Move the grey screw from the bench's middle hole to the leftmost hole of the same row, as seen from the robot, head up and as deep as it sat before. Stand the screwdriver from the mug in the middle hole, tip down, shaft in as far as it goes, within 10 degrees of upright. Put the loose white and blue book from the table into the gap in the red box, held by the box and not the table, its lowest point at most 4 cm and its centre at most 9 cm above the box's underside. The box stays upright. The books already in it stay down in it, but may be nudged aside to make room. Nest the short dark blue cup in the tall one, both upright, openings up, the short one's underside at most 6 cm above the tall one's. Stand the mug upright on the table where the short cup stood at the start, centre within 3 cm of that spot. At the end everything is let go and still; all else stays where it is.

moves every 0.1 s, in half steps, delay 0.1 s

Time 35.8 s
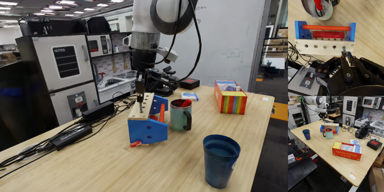C522 R492557376486599501487500401017e593428342

hold
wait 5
R501506498
R501512498
R501516498
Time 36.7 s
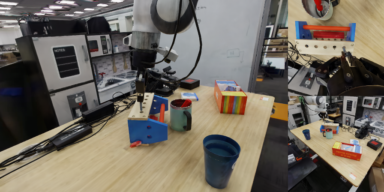C522 R492557376486599501487500401017e593428342

R499520497
R496518499
R494516500
R491514501
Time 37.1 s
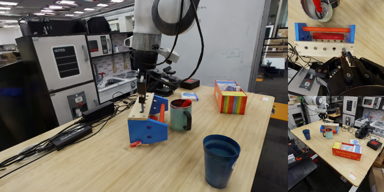C522 R493558376487599501487499401017e593428342

R489512502
R489512502
R491510501
R491510501
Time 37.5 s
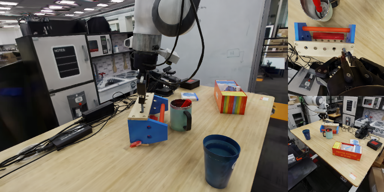C522 R493559376486599502487500401017e593429342

R493510502
R493508502
R495502502
R494494504
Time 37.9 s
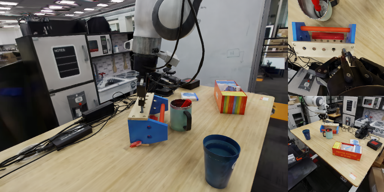C522 R493561376486599501487499401017e592430342

R496490505
R497490503
R502494501
R505496498
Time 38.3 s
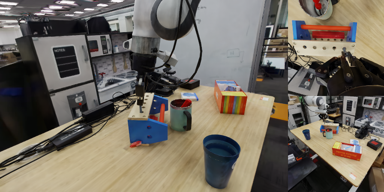C522 R491560376485599502487500401017e592430342

R505498498
R505498498
R505498498
R505498498
R504496499
R503496499
R503496499
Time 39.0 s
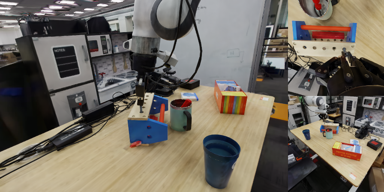C522 R492560376486599501487500401017e592430342

R503496499
R503508499
R503518499
R503526499
R503528499
R501532498
R498534499
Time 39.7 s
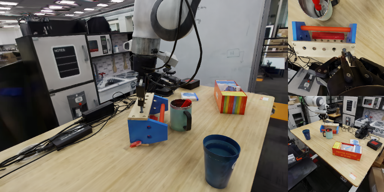C522 R492562376487599501487500401017e592430342

R497534501
R495534502
R493532502
R490532503
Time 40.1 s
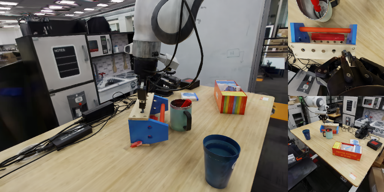C522 R493564376488599501487499401017e591431342

R489528502501502503520
R489524502501502504520
R489520502501500504520
R488518504501500504510
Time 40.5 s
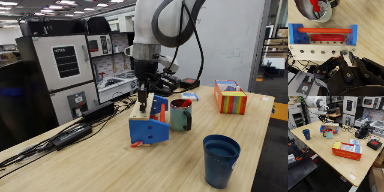C522 R494565375488599501487499401036e590432343

R485516505
R485516505
R488514504
R490512503
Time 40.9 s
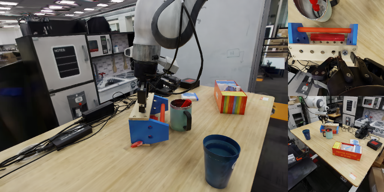C522 R493567376487599501487499401037e590433343

R495506502
hold
hold
R500496500
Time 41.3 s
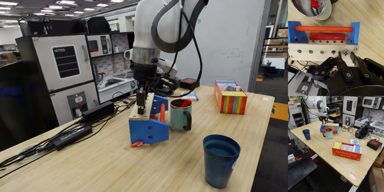C522 R492568376486599501487499401037e589434343

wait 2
R503498499
R503498499
R503498499
R503498499
R503498499
R503498499
R503498499
R504498499
R504498499
R504498499
R504498499
R504476499
R504456499
R510434501
R519422500
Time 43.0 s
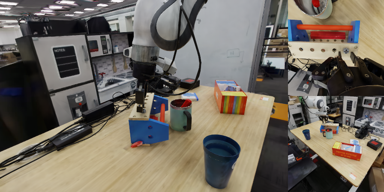C522 R491564377486599502487500401037e591432343

R542432502501502503500
R564448505502502507500
R588470509502502511500
R598482515505502517500
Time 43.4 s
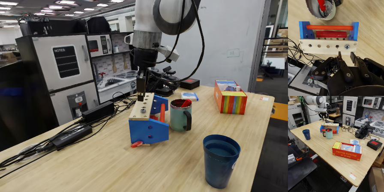C522 R495555380484599505486503401037e595426341

R605490515506502519500
R607490516508502520500
R605488515508502520500
R605486515509500518500
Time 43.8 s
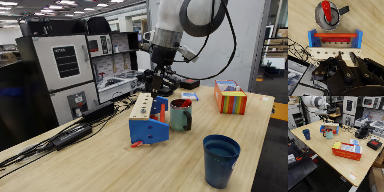C522 R508555384475596509483505402037e602420342

R602484517511500518500
R602484517511500518500
R600484518510500520500
R600484518510500520500
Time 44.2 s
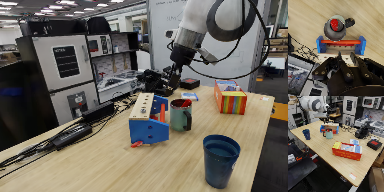C522 R521555388466593514481508402037e609416343

R598484517510500520500
R592486515511500518500
R568486507508500513500
R554494504506498513500
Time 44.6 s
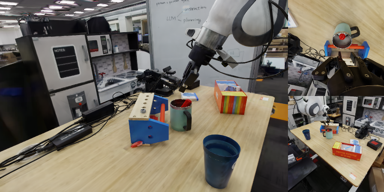C522 R534555393459589519479511403037e615414346

R539500503505498510500
R532502505505498510500
R521512505504498508500
R509518505502498505500
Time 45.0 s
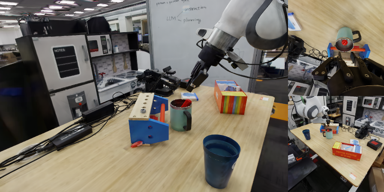C522 R540555393456587521478512403037e617414348

R501524504
R498526506
R497526509
R494526513
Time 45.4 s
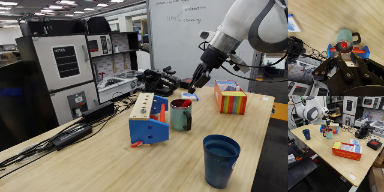C522 R541558393455587521478512403037e617415350

R491526514
R488520515
R489514513
R489510513
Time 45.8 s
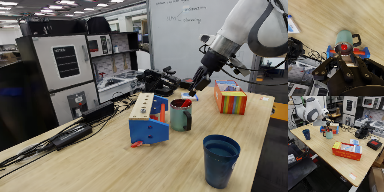C522 R541560393455587520479512403037e616417351

R489506513
R492506512
R492506512
R492506510
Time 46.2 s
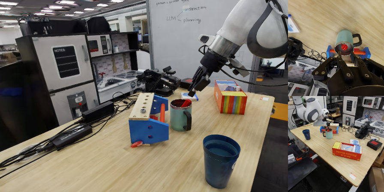C522 R540560394455587521479512403037e616418352

R495506507
R496504505
hold
hold
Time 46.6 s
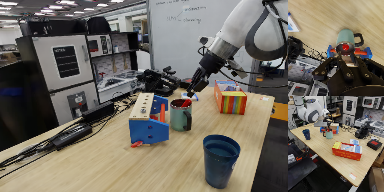C522 R539561395454586521479513403037e615419353

hold
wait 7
R496516501492504504500
R490530503487506506500
R486538504485506505500
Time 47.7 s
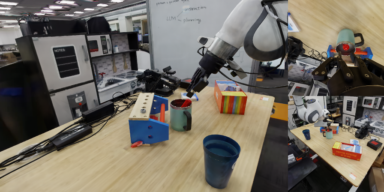C522 R539562395454586521478512403037e615420354

R482544504487506506500
R480544502490504505500
R477540498492502504500
R477534498494500504500
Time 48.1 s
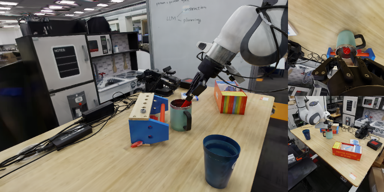C522 R539567396454587519476508403037e614424358

R479528499494500504500
R479526499496500505500
R479524499
R480524497
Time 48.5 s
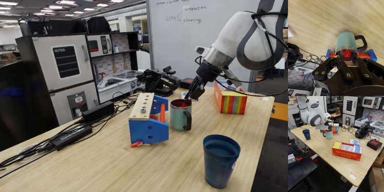C522 R538570396453587518475507403037e613427360

R484520497
R489518496
R490516499
R492512499
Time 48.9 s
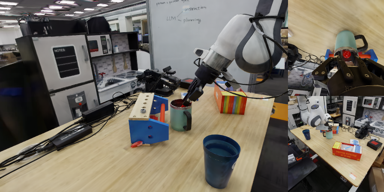C522 R536571396453586518475507403037e612428361

R494510500
R494508500
R494508500
R496506499
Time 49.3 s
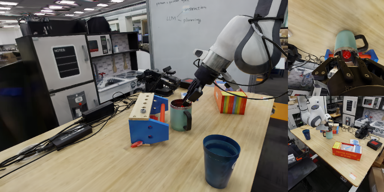C522 R536572396453586518476506403037e612429361

R498504499
hold
hold
R502496501
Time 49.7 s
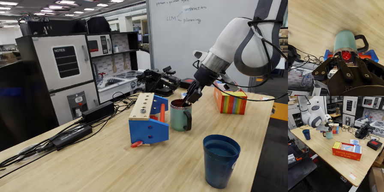C522 R535573396452586517476506403037e612430362

R502496501
R502496501
R502496501
R502496501
R502496501
R502496501
R502496501500500500463
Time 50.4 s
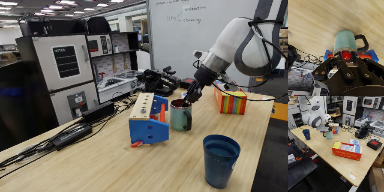C522 R535573396452586517476506403037e612430362

R502496501500500500464
R500496500500500500467
R499496497500500500476
R499496496500500500476
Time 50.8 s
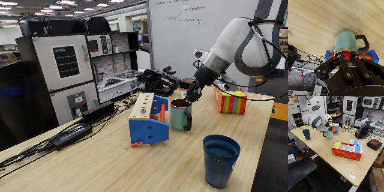C522 R535573396452586517475506403024e612430362

R499496496500500500476
R499498496
R499498496
R499498496
R499498496
R505478493
R509456493
R516432491
R523414489
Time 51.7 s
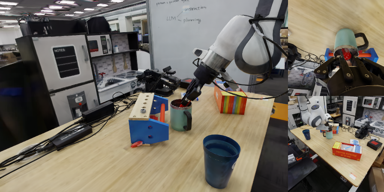C522 R534569396450585518475506403024e614427360

R527408490496500488490
R526406492492500480490
R518404496489500471490
R511404500489500464490
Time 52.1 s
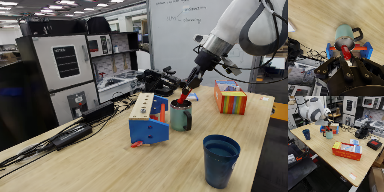C522 R535556395455588515476504403024e621417353

R501410504490500463490
R486416510489500464490
R460438511491502471490
R437458510489502477490
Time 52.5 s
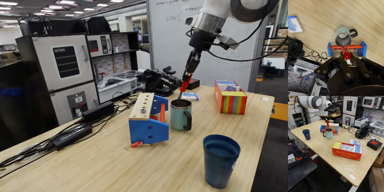C522 R534543395471595512477505403024e626409345

R419480508489502482490
R405494505487502483490
R396506506487502483490
R392514511487502483490
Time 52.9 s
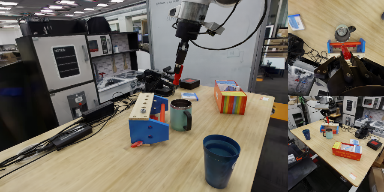C522 R524537394480598509477504403024e622410344

R393518516488502481490
R393522520489502482490
R393522520490502480490
R397522521491500482490
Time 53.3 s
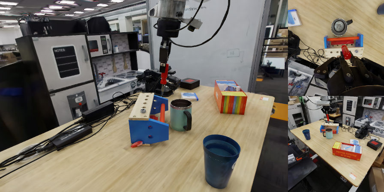C522 R511536394489599505477502403024e614416347

R417524520493500485490
R428524519494500487490
R438526519494502487490
R445524517494502487490
